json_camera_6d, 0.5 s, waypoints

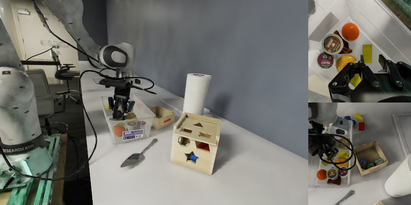R -170 73 736, -14 99 10, -93 -17 34, 45. Camera 374, 5 -94 -33
{"arm": {"position": [-0.170, 0.073, 0.736], "rotation": [-0.348, 0.043, -0.937, -0.927, -0.166, 0.337], "gripper": 0.045}}

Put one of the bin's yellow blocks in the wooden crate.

{"arm": {"position": [-0.170, 0.106, 0.737], "rotation": [-0.356, 0.042, -0.933, -0.920, -0.190, 0.343], "gripper": 0.044}}
